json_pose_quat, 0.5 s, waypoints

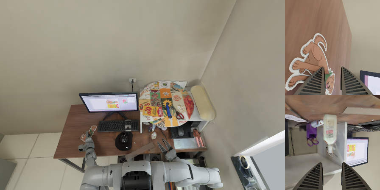R 329 -210 152, 86 50 -2, -51 86 0, 46. L 498 525 31, 84 36 -41, 38 16 91, 38. Camera -126 -26 1398, 63 -3 -77, -5 -100 -1
{"right": {"position": [0.329, -0.210, 0.152], "rotation": [0.677, -0.187, 0.687, 0.183], "gripper": 0.046}, "left": {"position": [0.498, 0.525, 0.031], "rotation": [0.299, 0.465, 0.700, 0.453], "gripper": 0.038}}

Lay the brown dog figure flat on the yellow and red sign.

{"right": {"rotation": [0.677, -0.187, 0.688, 0.182], "gripper": 0.048}, "left": {"position": [0.431, 0.520, 0.024], "rotation": [0.294, 0.471, 0.701, 0.447]}}
